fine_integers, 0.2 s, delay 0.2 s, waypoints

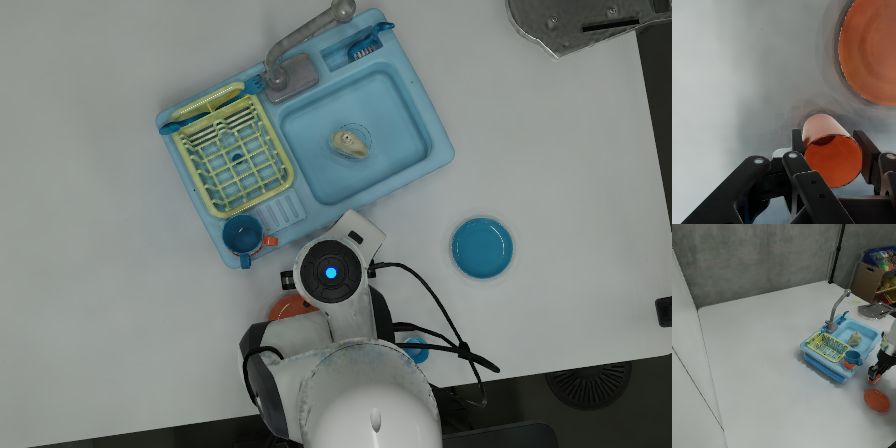R 462 -22 41, -1 2 -100, 3 100 2, 42. Camera 459 -38 1154, 7 -1 -100, -17 -99 0
46181,-2233,4140,-429,-31291,-383,4187

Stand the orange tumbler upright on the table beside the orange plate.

46173,-2401,4163,-176,-31393,-59,223
